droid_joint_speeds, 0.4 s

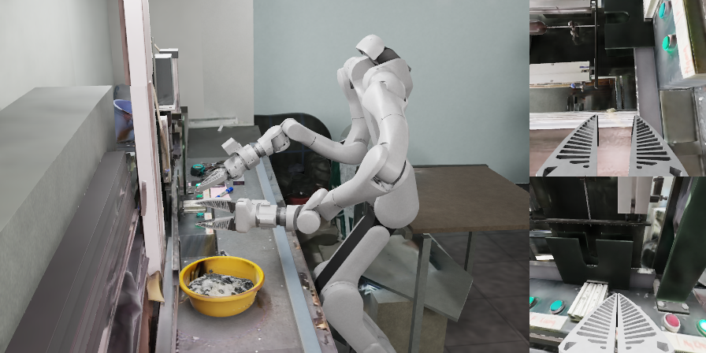R joints -83 2 -12 -133 -6 -61 1, 579 -114 139, 85 13 -50, 16 -99 0, 0. L joints 40 74 87 -122 18 42 44, 580 219 185, 97 -22 0, 1 5 -100, 58. Camera 546 1784 871, -10 -93 -34, -99 11 0

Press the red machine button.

[-0.04, 0.00, 0.23, -0.04, 0.02, 0.01, 0.02, 1.00, 0.00, 0.00, 0.00, 0.00, 0.00, 0.00, 0.00, 0.51]
